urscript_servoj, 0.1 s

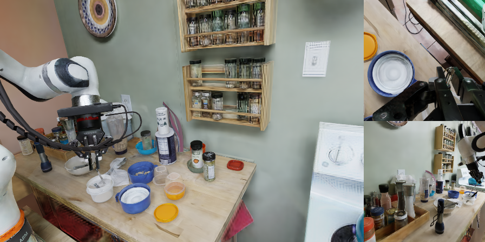R joints 8 -28 -1 -159 -18 107 -31, 254 -39 174, -33 -33 -89, -73 68 2, 13. Camera -72 -607 516, 77 53 -35, 54 -84 -8
servoj([0.1438, -0.4970, -0.0180, -2.7725, -0.3109, 1.8688, -0.5452])
rq_move(217)

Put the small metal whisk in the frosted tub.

servoj([0.1444, -0.4503, -0.0063, -2.8035, -0.3187, 1.9553, -0.4864])
rq_move(255)
